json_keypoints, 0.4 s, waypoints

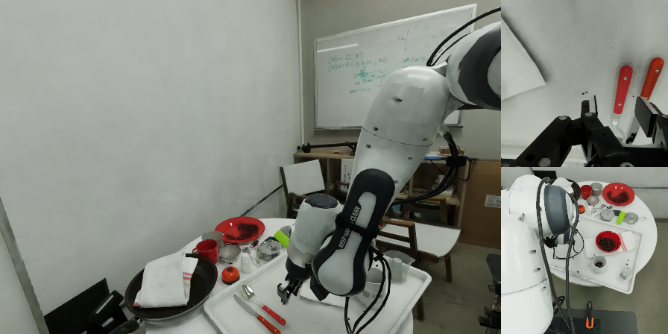R 646 26 91, 29 -7 -95, 23 97 0, 40. Camera 385 552 639, 55 -79 -26, -83 -55 -7
{"arm": {"points": [610.8, 34.3, 205.6, 639.3, -3.1, 91.2, 653.1, 55.1, 91.2]}}

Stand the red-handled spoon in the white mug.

{"arm": {"points": [635.9, 53.4, 168.8, 667.4, 14.8, 55.5, 682.2, 73.3, 55.8]}}
